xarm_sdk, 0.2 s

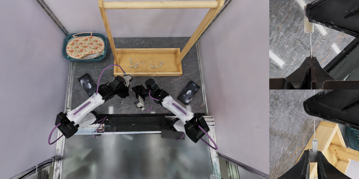R 233 33 138, -6 85 -52, 31 51 80, 8. L 198 70 138, 23 -54 -81, -45 -80 40, 0. Camera 47 10 1004, 21 2 -98, 9 -100 0
right.set_servo_cartesian([232.9, 33.1, 137.6, 123.2, -16.9, 173.0])
right.set_gripper_position(79)
left.set_servo_cartesian([197.6, 69.9, 138.1, 153.8, -25.5, -17.7])
left.set_gripper_position(3)

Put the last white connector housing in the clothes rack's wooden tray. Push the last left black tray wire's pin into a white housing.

right.set_servo_cartesian([219.9, 37.8, 138.6, 122.5, -18.6, 176.0])
right.set_gripper_position(0)
left.set_servo_cartesian([220.7, 59.2, 147.9, 152.5, -30.2, -16.5])
left.set_gripper_position(0)
